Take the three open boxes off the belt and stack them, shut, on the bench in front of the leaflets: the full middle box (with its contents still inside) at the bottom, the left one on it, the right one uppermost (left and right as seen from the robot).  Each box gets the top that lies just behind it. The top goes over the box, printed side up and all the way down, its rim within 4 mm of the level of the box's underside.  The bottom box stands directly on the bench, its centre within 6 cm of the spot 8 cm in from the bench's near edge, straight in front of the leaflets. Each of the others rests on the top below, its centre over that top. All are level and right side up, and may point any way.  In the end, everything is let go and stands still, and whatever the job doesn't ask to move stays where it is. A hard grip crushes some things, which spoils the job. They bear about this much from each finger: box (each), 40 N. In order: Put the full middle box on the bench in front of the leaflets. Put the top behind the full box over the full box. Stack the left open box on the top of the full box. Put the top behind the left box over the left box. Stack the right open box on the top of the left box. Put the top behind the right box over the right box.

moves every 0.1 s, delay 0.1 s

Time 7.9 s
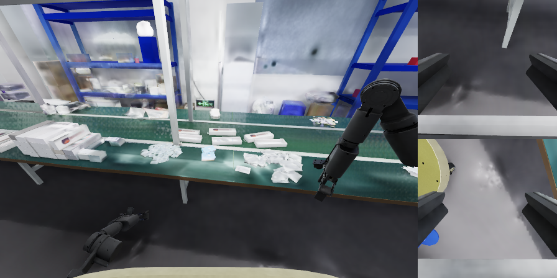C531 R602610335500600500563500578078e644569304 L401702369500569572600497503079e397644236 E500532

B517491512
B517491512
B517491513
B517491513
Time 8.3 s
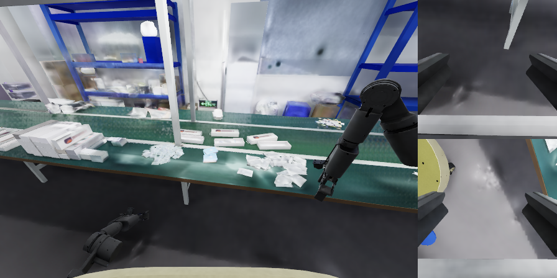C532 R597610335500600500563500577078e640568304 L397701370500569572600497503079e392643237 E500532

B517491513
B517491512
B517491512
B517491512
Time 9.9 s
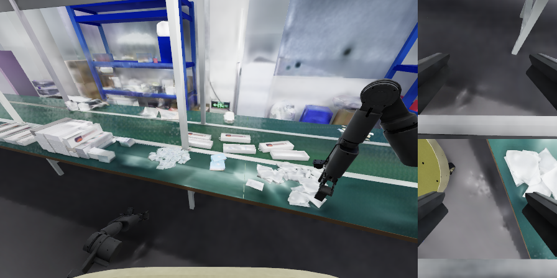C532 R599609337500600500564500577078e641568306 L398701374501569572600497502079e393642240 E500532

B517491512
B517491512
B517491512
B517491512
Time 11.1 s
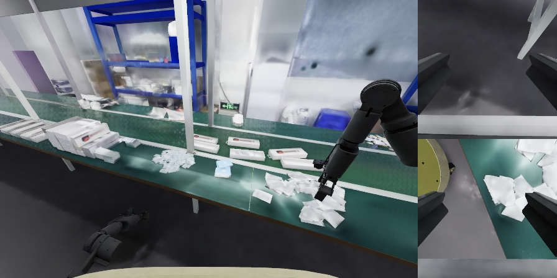C532 R598610337500600500564500577078e641568306 L398701373501569572600497502079e393643240 E500532

B517491513
B517491513
B517491512
B517491512
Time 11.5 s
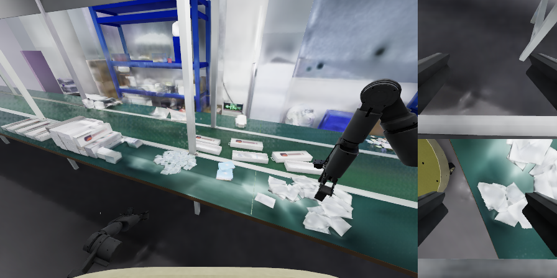C532 R597609333500600500564500577078e639568302 L396701369501569572600497502079e391643236 E500532

B517491512
B517491512
B517491513
B517491513
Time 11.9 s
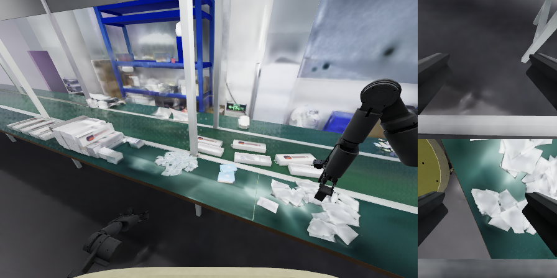C531 R600607336500600500563500577078e643566305 L399699372500569572600497503079e395641238 E500532

B517491513
B517491513
B517491512
B516491512
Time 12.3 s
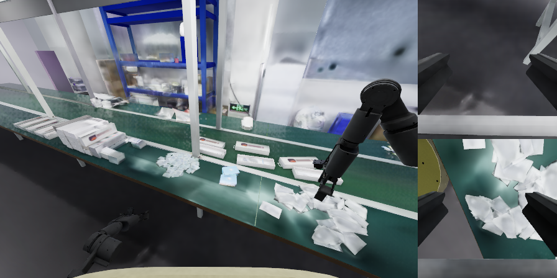C532 R601611336500600500564500577078e643570304 L401703374501569572600497501079e395645240 E500532

B516491512
B516491512
B517491513
B517491513
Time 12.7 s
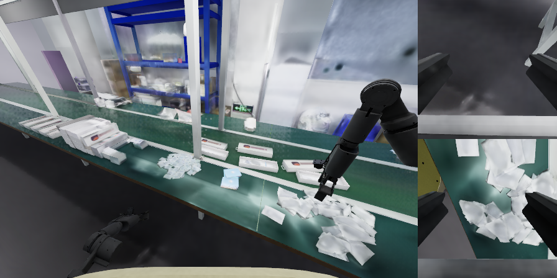C532 R597610341500600500563500577078e640569310 L396702376500569572600497503079e392644242 E500532

B517491513
B517491513
B517491512
B517491512
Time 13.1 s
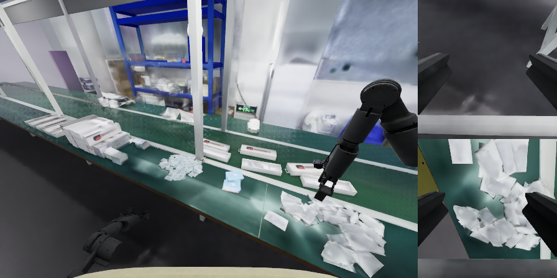C532 R598610336500600500564500577078e641569305 L398702372501569572600497502079e393644239 E500532

B517491512
B517491512
B517491512
B517492513
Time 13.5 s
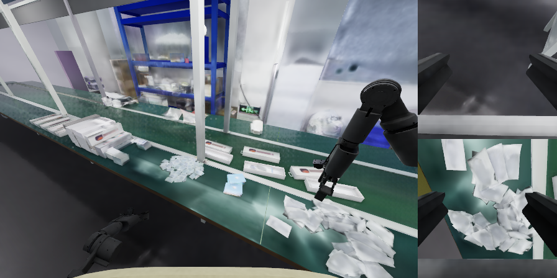C532 R601612338500600500562500578078e644570308 L399703371499569572600497504079e397645237 E500532

B517492513
B517492513
B517492513
B517492512
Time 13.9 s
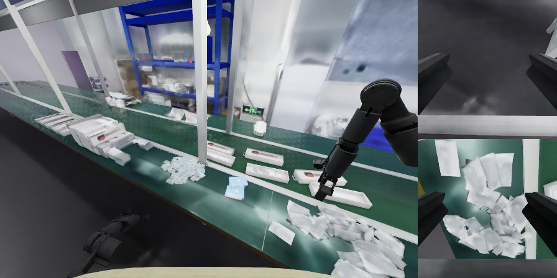C532 R602608337500600500564500577078e644566306 L401699373501569572600497502079e396641240 E500532

B517492512
B518493512
B518493512
B518493513
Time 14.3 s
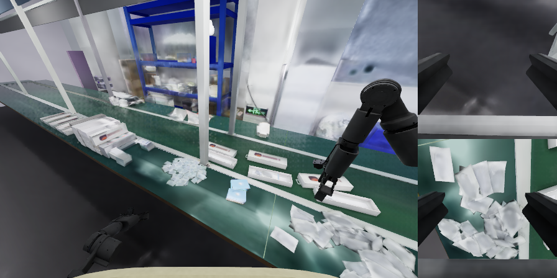C532 R600611337500600500564500577078e643569306 L400702373501569572600497502079e395644240 E500532

B518493513
B518493513
B518493513
B518493512
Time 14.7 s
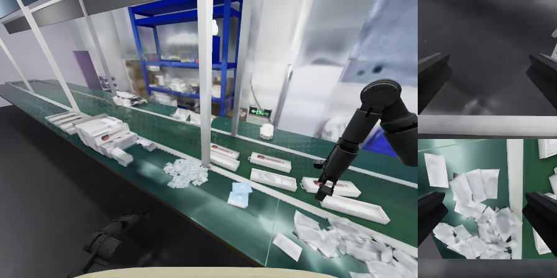C532 R596610336500600500564500577078e638569305 L396702374501569572600497502079e390644240 E500532

B518493512
B518493512
B518493513
B518493513
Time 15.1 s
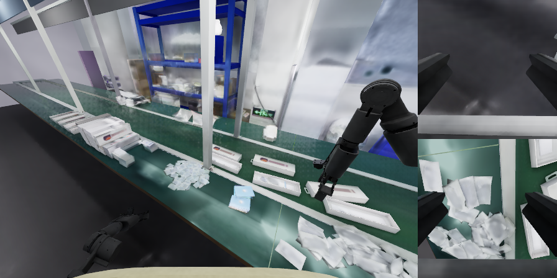C532 R597612337500600500564500577078e639570306 L397703375501569572600497502079e391645241 E500532

B518493513
B518493513
B518493512
B518493512
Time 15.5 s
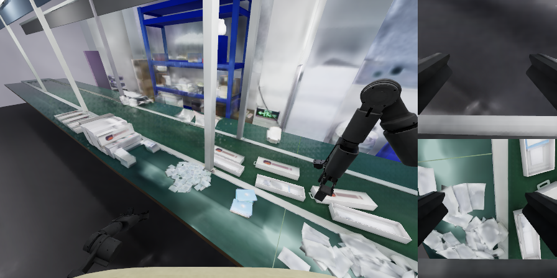C532 R601610336500600500564500577078e643569305 L400702372501569572600497502079e396644239 E500532

B518493512
B518493512
B518493512
B518494513
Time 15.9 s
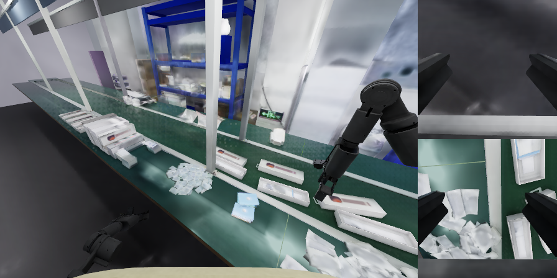C532 R599610335500600500564500577078e641569304 L398702371501569572600497502079e393644238 E500532

B518494513
B518493513
B518493512
B518493512
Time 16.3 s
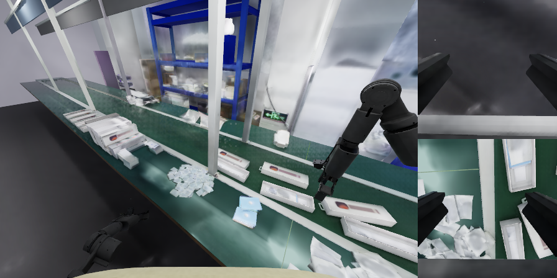C532 R601613338500600500564500577078e643571307 L401704375501569572600497502079e395646242 E500532

B518493512
B518493513
B518493513
B518493513
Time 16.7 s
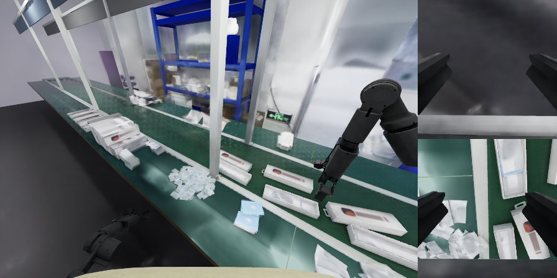C531 R601608334500600500564500577078e643567303 L400700370501569572600497502079e395642237 E500532

B518493513
B518493513
B518493512
B518493512
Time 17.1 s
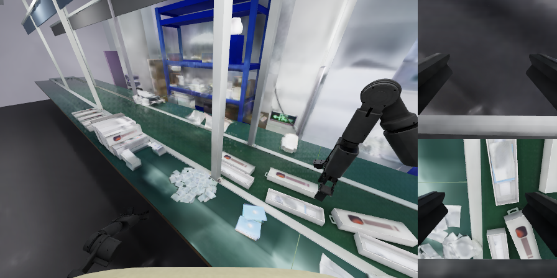C531 R599614338500600500564500577078e641572307 L398705374501569572600497502079e393647241 E500532

B518493513
B518493512
B518493512
B518493512
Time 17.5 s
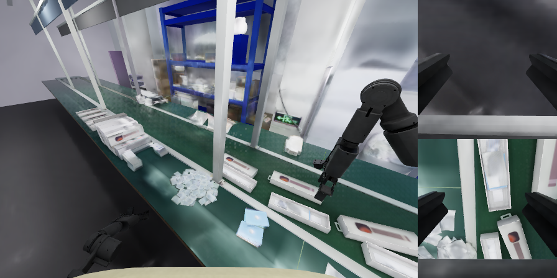C532 R600611336500600500563500578078e643569306 L399702371500569572600497503079e396644237 E500532

B518493513
B518493513
B518493513
B518493512
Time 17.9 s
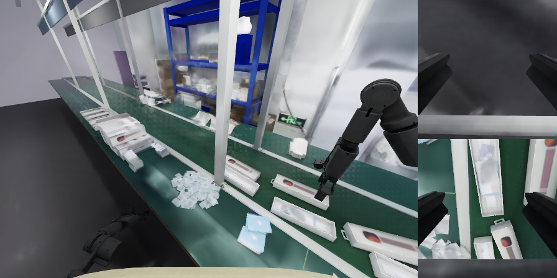C532 R599613337500600500563500577078e641571306 L398704373501569572600497502079e394646239 E500532

B518493512
B518493512
B514495509
B509497506
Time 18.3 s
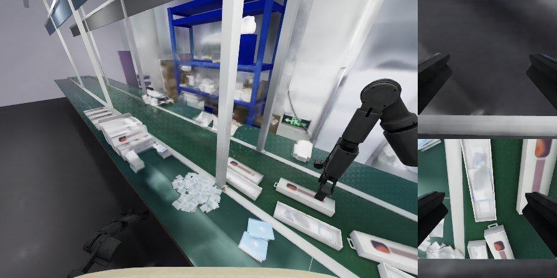C531 R599608339500600500563500578078e642567307 L399700373500569572600497503079e395641240 E500532

B505498503
hold
hold
hold
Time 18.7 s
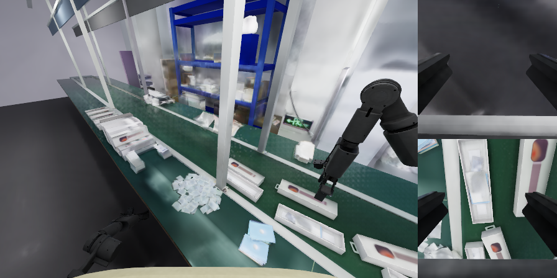C532 R601612336500600500564500577078e644570305 L401703373501569572600497502079e396645239 E494536

hold
E288584
E287584
E330542
E401507
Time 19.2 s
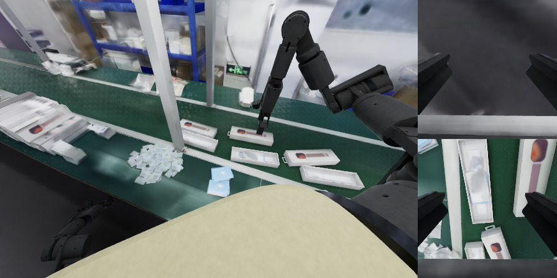C547 R555607367500600500528500596078e606565355 L356698322472569567591497541079e403640197 E472548

E471501
hold
hold
R500504501e503500500
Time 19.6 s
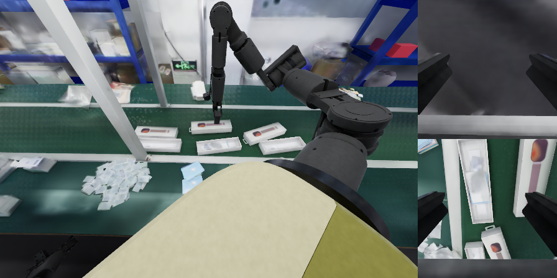C548 R508605376500600500495500600078e561564382 L335697267452569554572497569079e422638165 E458549

R500516503502499500500e512501501
R502531505503497500500e523501502
R507542503503496500500e533501501
R512550498502496499500e538500500
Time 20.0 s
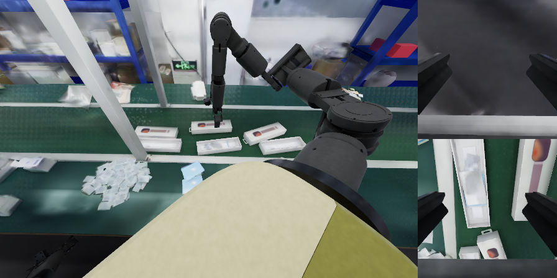C548 R509616377499600504491496600078e569564382 L335697267452569554572497569079e422638165 E458549

R517552491499496499500e538499498
R521548486497497500500e537499497
R519538485497498500500e530498496
R513524489e518498497
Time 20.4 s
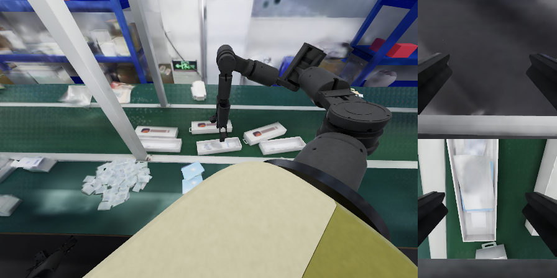C548 R517636373500600501486499599078e582564381 L336697267452569554572497569079e422638165 E458549

R505509495e507499499
R501501499
hold
hold
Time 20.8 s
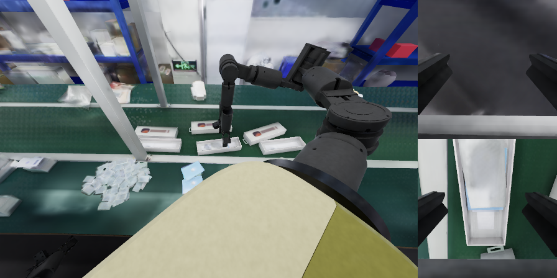C548 R518639371501600501486499599078e585564381 L335697267452569554572497569079e422638165 E458549

hold
R496504499499499500500
R492509498
R490511498
R490510498
R491510498
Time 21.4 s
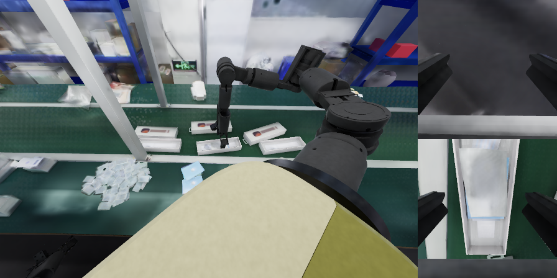C548 R514642370500600500485500599078e582565381 L335697267452569554572497569079e422638165 E458549

R493508498
R496510499
R499513500
R500511500
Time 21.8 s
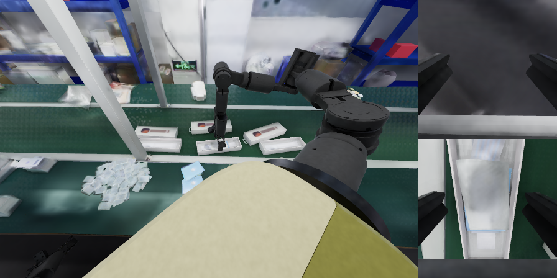C548 R512647370500600500485500599078e581567381 L335697267452569554572497569079e422638165 E458549

R500511500e501498500
R500513500e501499500
R500508500
R500502500500500500495
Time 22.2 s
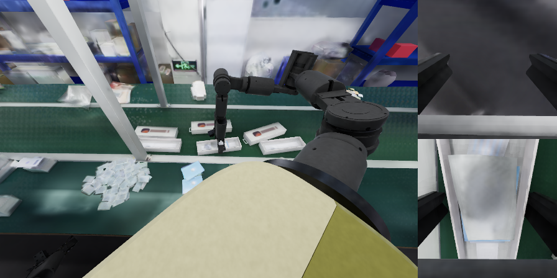C548 R513651370500600500485500599078e581568381 L335697267452569554572497569079e422638165 E458549

R500500500500500500495
R500500500500500500495
R500500500500500500492
R500500500500500500492
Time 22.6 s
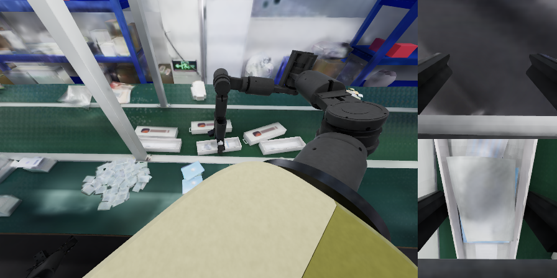C548 R513651370500600500485500599072e581568381 L335697267452569554572497569079e422638165 E458549

R500500500500500500492
R500500500500500500492
R500500500500500500495
R500500500500500500495
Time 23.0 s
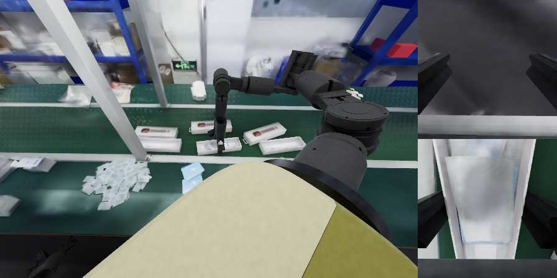C548 R512651370500600500485500599067e581568381 L335697267452569554572497569079e422638165 E458549

R500494500500500500506
R500487500
R501486500
R500485501
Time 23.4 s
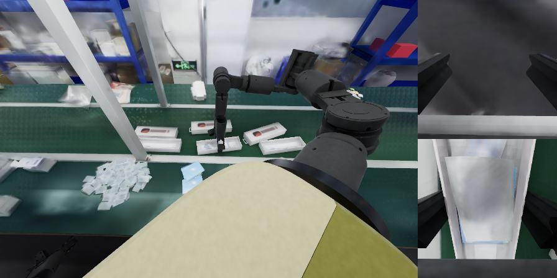C548 R512648370500600500485500599067e581567381 L335697267452569554572497569079e422638165 E458549

R500485500
R500488500
R499489500
R500487500
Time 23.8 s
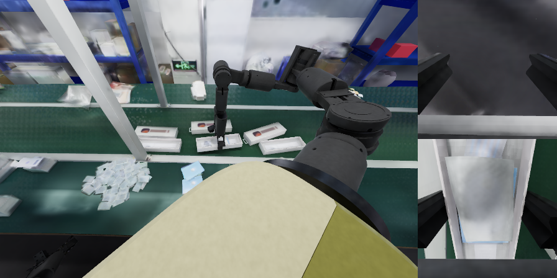C548 R512643370500600500485500599067e580564381 L335697267452569554572497569079e422638165 E458549

R500485500
R500485501
R500485501e499487501
R500488500e500488501
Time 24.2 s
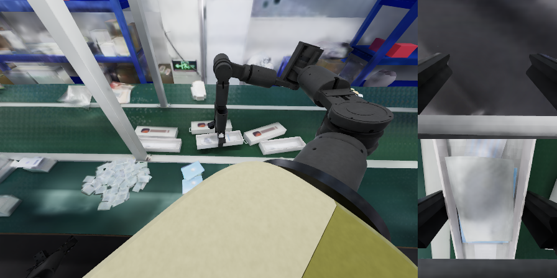C548 R513637370500600500485500599067e580562382 L335697267452569554572497569079e422638165 E458549

R500494500
hold
hold
hold
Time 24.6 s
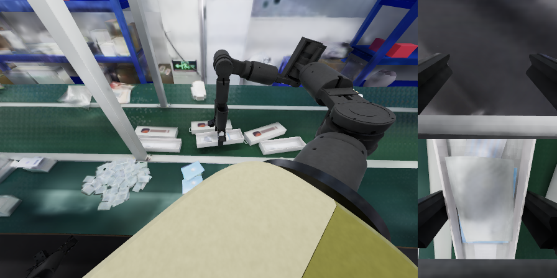C548 R513635370500600500485500599067e578560382 L335697267452569554572497569079e422638165 E458549

R496500497e496500500
R486501489e485500501
R473503477499501501500e471501501
R462503464498502501500e459501500
R455503453498502501500e447499496
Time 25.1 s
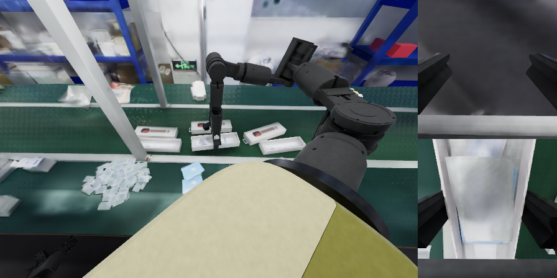C548 R503636361500600499488501599067e567560381 L335697267452569554572497569079e422638165 E458549

R452503443498501501500e439498491
R453503434498502500500e433496485
R457504427499502500500e430494478
R464504424500502500500e432493471
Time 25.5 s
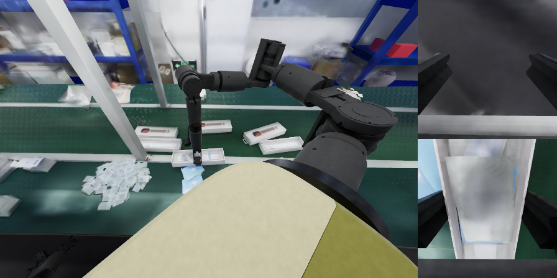C548 R483638334499600497493503600067e542558375 L335697267451569554572497569079e422638165 E458549

R472504423501502499500e435492464
R479505426501502499500e441491460
R487505431501501499500e450491459
R493505440502501499500e458492460
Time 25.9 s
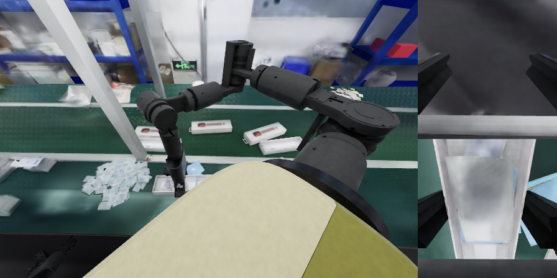C548 R474640304500600498498502600067e518555361 L335697267451569554572497569079e422638165 E458549

R497505451502501500500e467494464
R500504464502501500500e477495472
R501502479e487497483
R500500492e495499493
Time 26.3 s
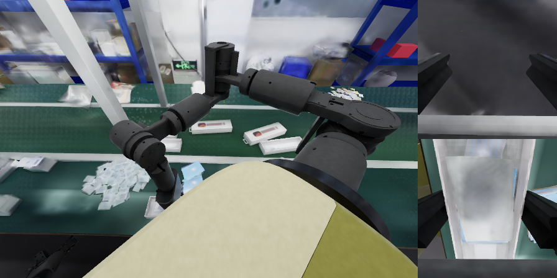C548 R473641288500600500500500600067e507553350 L336697267452569554572497569079e422638165 E458549

R500500498
hold
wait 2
R500506500
R500512500
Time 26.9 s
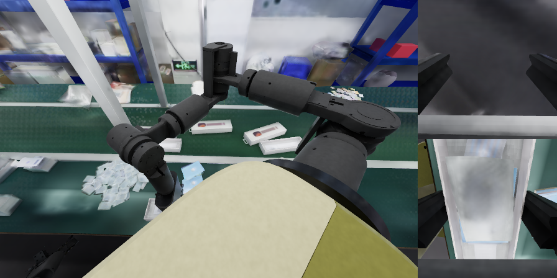C548 R473642288500600501500499600067e506554348 L336697267452569554572497569079e422638165 E458549

R499513501
R499513500
R500512500
R500511500
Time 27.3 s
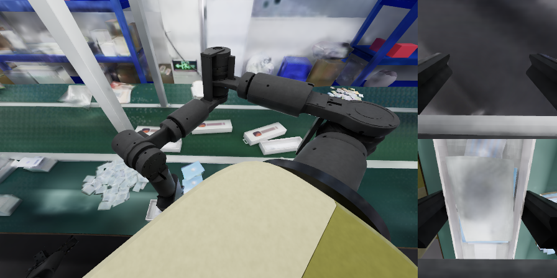C548 R473647288500600501501499600067e506556348 L336697267452569554572497569079e422638165 E458549

R500507500
R500505500
R500505499e500510500
R500504499500500500514e500509500
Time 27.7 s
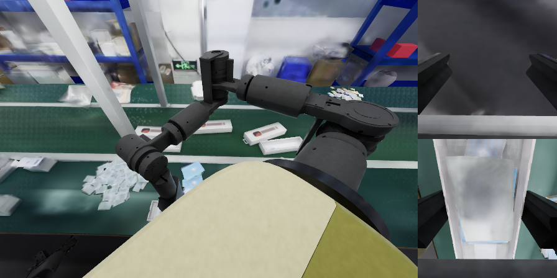C548 R473650288500600501501499600067e506558348 L336697267452569554572497569079e422638165 E458549

R500501500500500500511
R500500500500500500509
hold
hold
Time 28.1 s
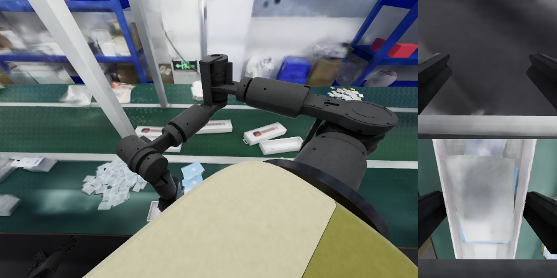C548 R473651288500600501501499600075e506559348 L336697267452569554572497569079e422638165 E458549

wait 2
R500494500
R500488500
R500486500
R500485500
R500485500
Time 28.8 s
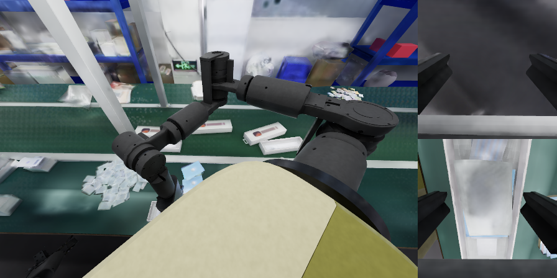C548 R473646287500600500501500600075e506557348 L336697267452569554572497569079e422638165 E458549

R500491500
R500497500
hold
hold
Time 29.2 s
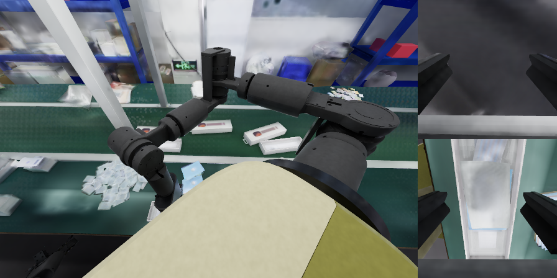C548 R473644287500600500501500600075e507556349 L335697267452569554572497569079e422638165 E458549

hold
R499500503e501500502
R496500512e505499507
R493500524e511499514
R491500537501500501500e516499520
R491499548e522499525
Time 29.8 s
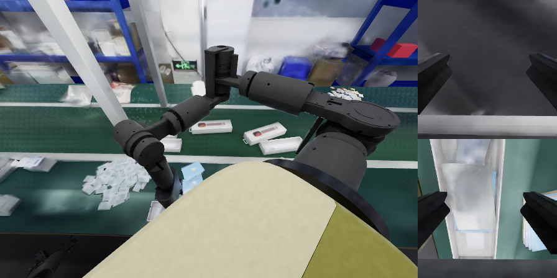C548 R471644296500600501499499600075e511555354 L335697267452569554572497569079e422638165 E458549

R492499558501500501500e527498528
R495499567502500501500e533498530
R499498575502500501500e537498531
R505497580502500501500e543497531
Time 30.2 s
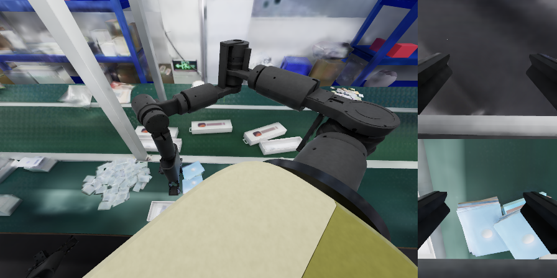C548 R469643324499600503497497600075e524555365 L335697267452569554572497569079e422638165 E458549

R512497584503500501500e547497529
R520497585e549497526
R527496585502500500500e552497523
R533495582503500500500e552497519
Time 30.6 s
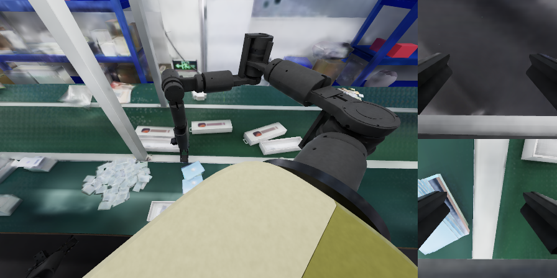C548 R476642359498600506494494600075e543554376 L335697267452569554572497569079e422638165 E458549

R539495577503500500500e551497514
R543496571503500500500e550497511
R544496563e546497507
R543495554502501499500e541498504
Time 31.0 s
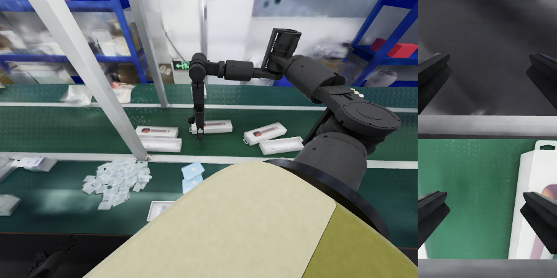C548 R493640389498600510493490599075e563552381 L335697267452569554572497569079e422638165 E458549

R541496545e535498501
R535497535501500499500e529499500
R526498524e521499499
R515499513e512499499
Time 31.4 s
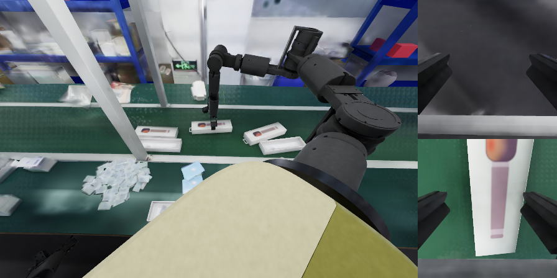C548 R507639404499599512493488599075e575552382 L336697267452569554572497569079e422638165 E458549

R505499505e505500500
hold
hold
hold
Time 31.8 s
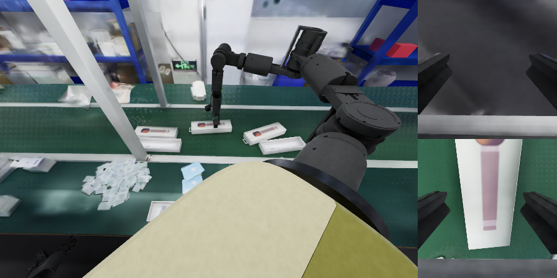C548 R508638405499599512493488599075e577552382 L335697267452569554572497569079e422638165 E458549

hold
R496505500
R492509501501500500500
R491510502
R491510501
R491511501501499500500
